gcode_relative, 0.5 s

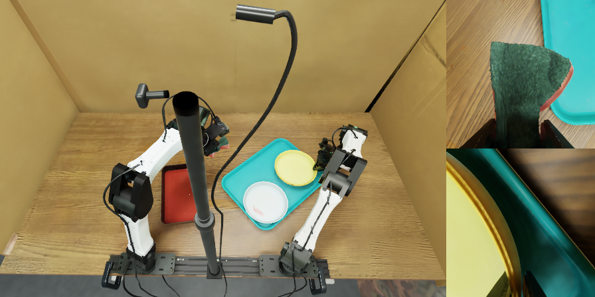R 398 -425 40, 0 41 -91, -8 -91 -41, 6. L 402 17 200, 32 -42 -85, -81 -59 -2, 31. Camera -163 -40 994, 57 2 -82, 2 -100 -2

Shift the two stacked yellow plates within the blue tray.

T1 G91 G1 X4.4 Y6.1 Z-11.6 A-0.6 B0.3 C-0.3 S0.0
T2 G91 G1 X0.0 Y0.0 Z0.0 A0.0 B0.0 C0.0 S0.0
